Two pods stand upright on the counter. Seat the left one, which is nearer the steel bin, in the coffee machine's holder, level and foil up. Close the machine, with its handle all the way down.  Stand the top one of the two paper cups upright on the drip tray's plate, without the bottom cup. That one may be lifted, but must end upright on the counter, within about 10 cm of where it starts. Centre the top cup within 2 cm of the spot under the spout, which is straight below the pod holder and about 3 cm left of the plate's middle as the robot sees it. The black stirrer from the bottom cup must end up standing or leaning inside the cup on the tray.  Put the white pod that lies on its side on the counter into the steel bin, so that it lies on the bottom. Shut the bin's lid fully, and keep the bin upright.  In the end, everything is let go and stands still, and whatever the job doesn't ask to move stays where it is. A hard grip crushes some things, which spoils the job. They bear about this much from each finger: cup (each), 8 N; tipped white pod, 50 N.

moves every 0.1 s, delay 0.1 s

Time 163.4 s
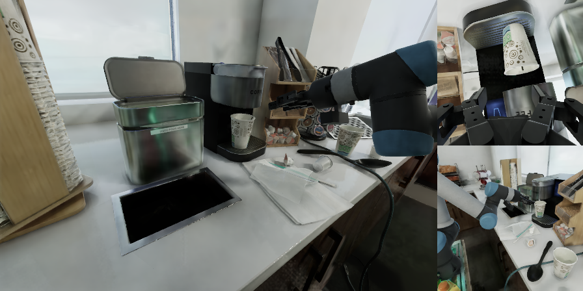C525 R545532387449546573414483451062

R509495498483527501500
R509495498483527501500
R509495498483527501500
R509494498483527501500
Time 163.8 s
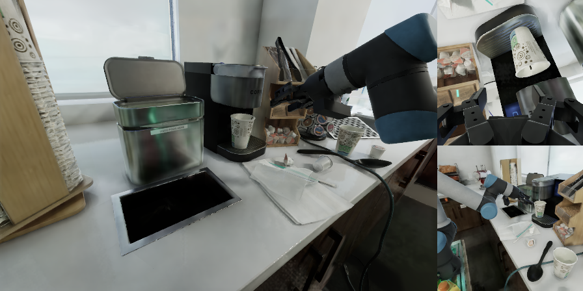C525 R547532386466557575406477474062

R508494498483527502500
R508494498483526502500
R508494498483526502500
R507495498485523501500
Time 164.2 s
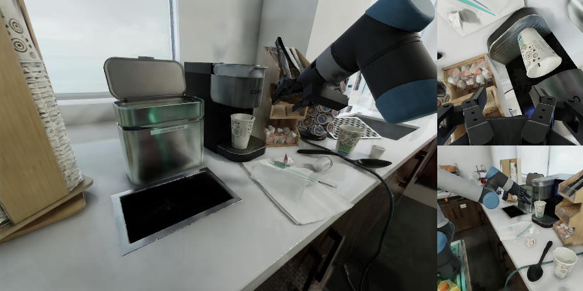C525 R549531386481567571404473499062

R506495498487520501500
R504496499491514500500
R503497499495509500500
R502497500497505500500
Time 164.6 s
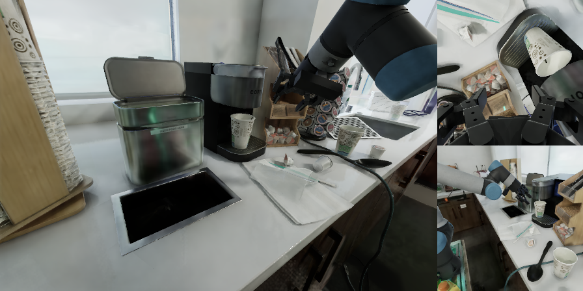C525 R550530385491574566405474517062

hold
hold
hold
hold
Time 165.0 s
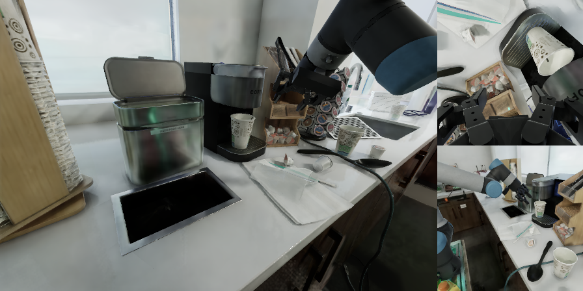C525 R551530385493575565405474519062

hold
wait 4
R505507501498502500500
R519524505493510501500
R539548508485520502500
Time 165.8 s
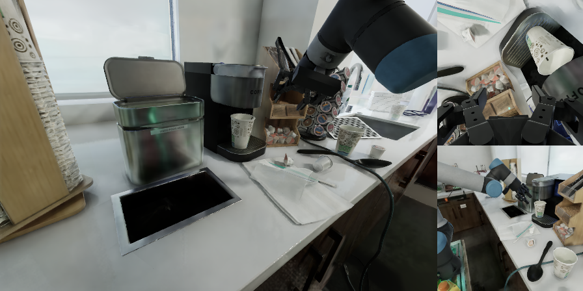C525 R551530386493576565406474520062

R562573508476532503500
R582593504469543503500
R569578501474536502500
R576581493473540502500
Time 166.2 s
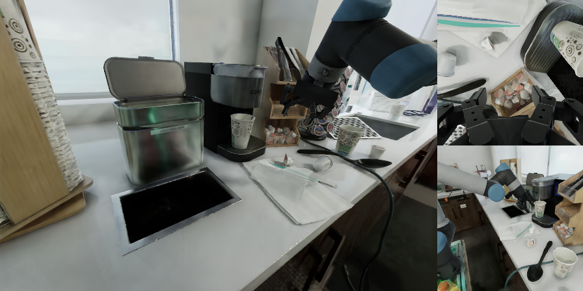C525 R566546388506587549416478549062

R576577485473541501500
R574572480474541500500
R562560480478535500500
R543542484485524500500
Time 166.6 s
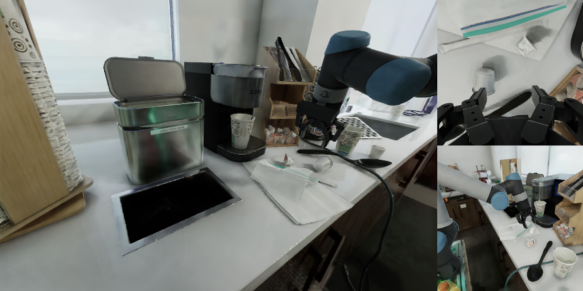C525 R583563385518595526437491577062

R526526488490515500500
R513515493495508500500
R506509495497504500500
R503506497
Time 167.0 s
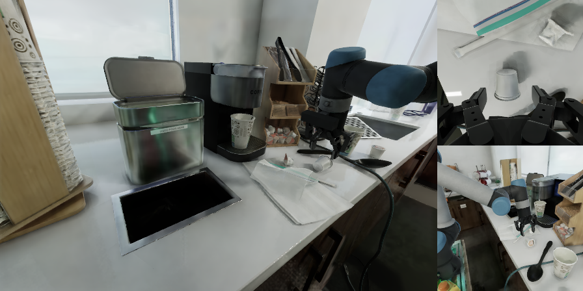C525 R589568383521596517447496584062

R502505497
R501504498
R501503499
R500502499
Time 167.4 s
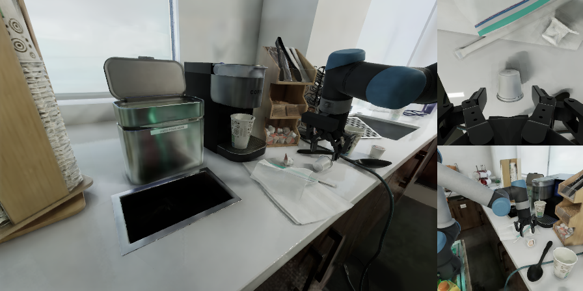C525 R590570382521597516447497585062

hold
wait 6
R502510503499500500500
R506531507498502500500
R508542509497502500500
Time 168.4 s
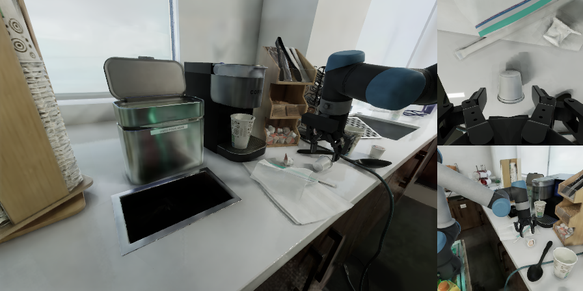C525 R590571382521597515447498585062

R508538507497502500500
R506528505
R504516502
R502509501
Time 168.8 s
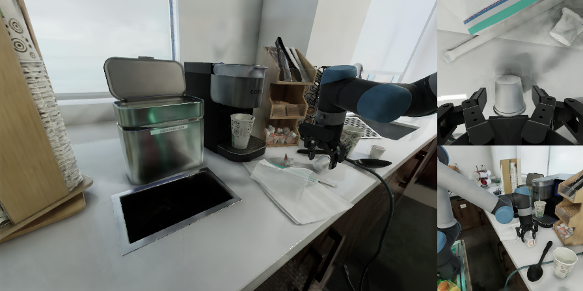C525 R591579384521597513449500586062

R501504500
R501503500
hold
hold
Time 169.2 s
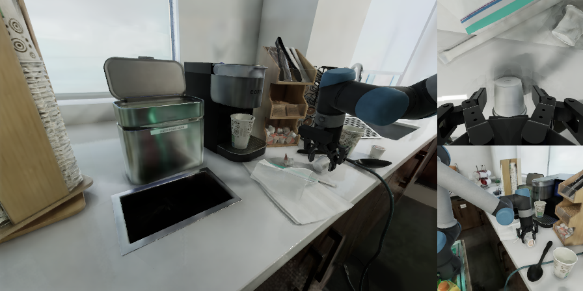C525 R592581384521597513449500586062

hold
hold
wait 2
R500499500500500500460
R500499500500500500460
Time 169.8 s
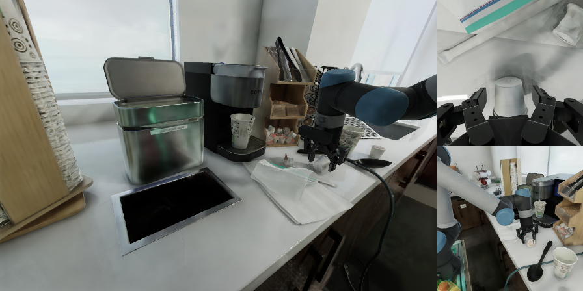C525 R592581384521597512449500586062

R500499500500500500460
R500499500500500500460
R500499500500500500460
R500499500500500500462
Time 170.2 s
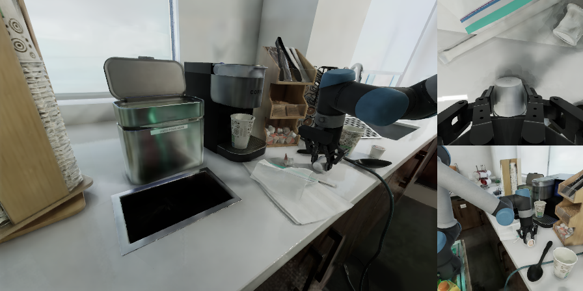C525 R592581384521597512449500586038

R500499500500500500462
R500499500500500500462
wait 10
R498489499
R496479498
R489460495500499501490
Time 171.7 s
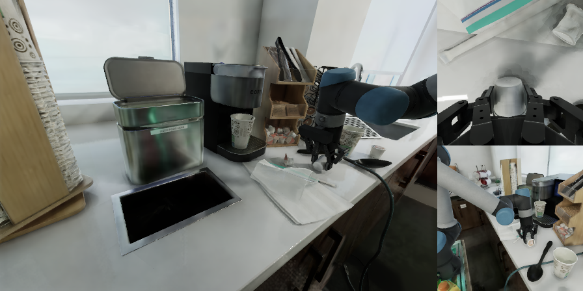C525 R592579384521597512449500586038

R481446492500497501490
R468438488500493501490
R456435485499489500490
R445436482499486500490
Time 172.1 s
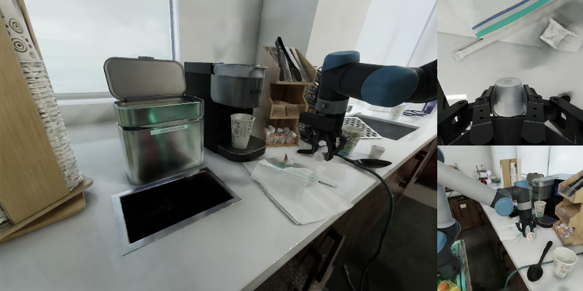C525 R586566382520597513446500584038

R438439480499483500490
R434441479499481500490
R432442479498480501490
R431443478498480501490
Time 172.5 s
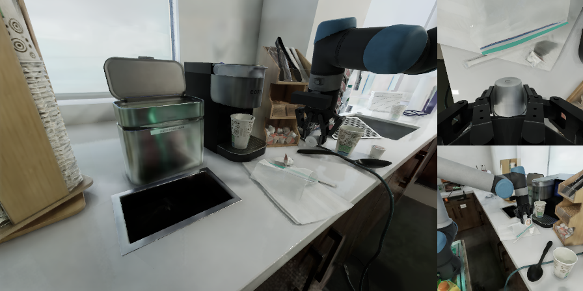C525 R572552378518597515435500576038

R447457483499485501490
R447457483499484500490
R445456483499484500490
R440452481499482500490
